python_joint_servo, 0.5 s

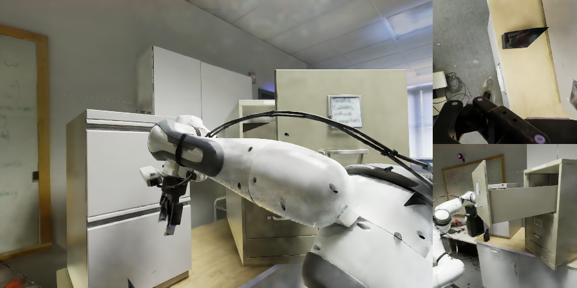R joints -110 -45 94 -70 56 88 97, 657 271 313, 17 17 -97, 98 -16 15, 84. Camera 43 514 555, 81 -58 2, -58 -81 -3
arm.servo_j([-1.918, -0.792, 1.646, -1.221, 0.983, 1.541, 1.689])
arm.gripper.move(0.084)

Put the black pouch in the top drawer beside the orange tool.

arm.servo_j([-2.020, -0.866, 1.773, -1.236, 1.098, 1.599, 1.630])
